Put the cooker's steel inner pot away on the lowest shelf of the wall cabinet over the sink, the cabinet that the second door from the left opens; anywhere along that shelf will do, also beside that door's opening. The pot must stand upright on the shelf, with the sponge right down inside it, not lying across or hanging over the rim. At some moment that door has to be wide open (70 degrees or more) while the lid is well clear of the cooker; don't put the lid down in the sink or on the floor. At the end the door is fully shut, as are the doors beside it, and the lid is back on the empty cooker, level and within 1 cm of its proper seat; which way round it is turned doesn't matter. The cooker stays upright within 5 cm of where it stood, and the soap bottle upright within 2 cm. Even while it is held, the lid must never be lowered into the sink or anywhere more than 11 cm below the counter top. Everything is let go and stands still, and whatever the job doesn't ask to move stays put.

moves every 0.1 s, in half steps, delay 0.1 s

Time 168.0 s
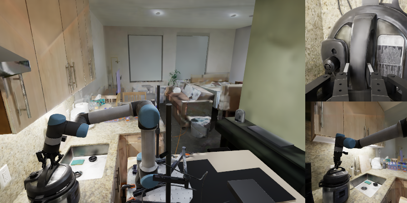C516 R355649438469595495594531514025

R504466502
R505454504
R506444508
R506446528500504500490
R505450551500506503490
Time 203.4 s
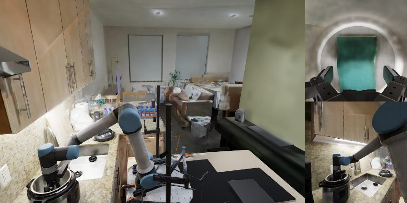C516 R357694439500600500514500401080

R500352500
R504358509500500503500
R509368519499500506500
R520372548498500514500
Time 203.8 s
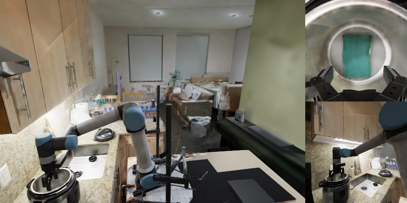C516 R357678439500600500514500401080

R532372575496500522500
R545366606495500531500
R554364629495500538500
R556356638494500539493
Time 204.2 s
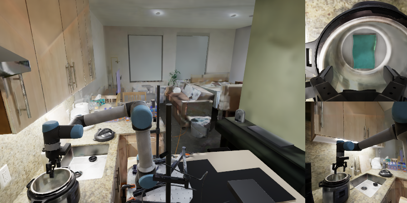C516 R360662447492600499514500401080

R553348642495500541493
R546338638495500538482
R539330632496502535483
R531322624497502530479
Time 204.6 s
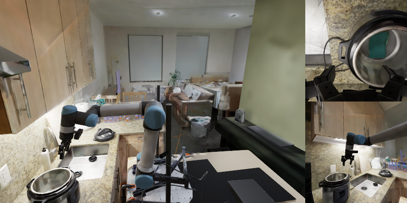C516 R366644464475597496514500401073

R524316618497504527480
R515310615498504524480
R509306615498506521480
R500306616499506518490
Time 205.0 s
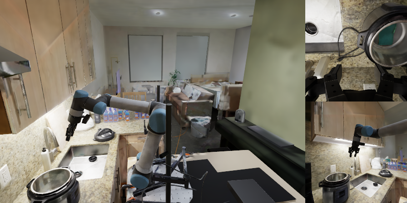C516 R369622479464593495513500401052

R494306618499508518490
R491310623499508518500
R486314627499510518500
R482320635499510518500
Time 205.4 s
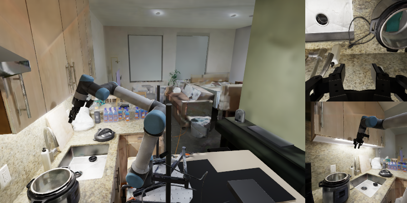C516 R368599493457590496510500400042

R479324639499510518500
R477330645498512521500
R477332648498512524500
R477336652498514528500
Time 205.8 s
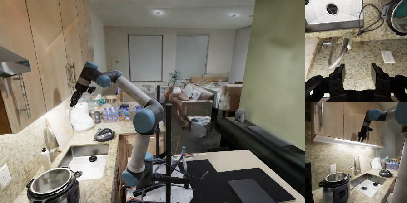C516 R366578509449586497505500400042

R478340657499514533500
R479344661500514534500
R481346665501512539500
R484358655501512539500
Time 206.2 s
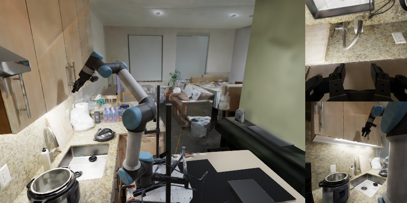C516 R363558528439579500499500400042

R487370645503510538500
R490394619501508532500
R491416596502506526500
R493446565500504517500
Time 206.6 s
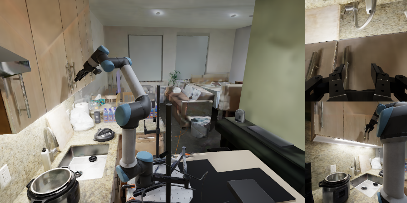C516 R362542545427568504495500400042

R495468541500502510500
R496484522
R497492512
R497496507
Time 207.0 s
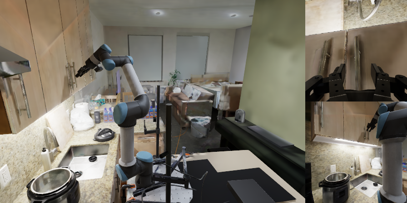C516 R361537551424564505494500400042

R498500504
hold
hold
hold
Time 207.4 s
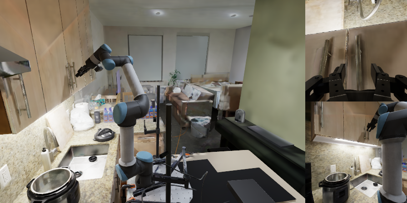C516 R361537551423564505494500400042

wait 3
R483494500
R463488500
R443482500
R428478500
R430480499
R439482497
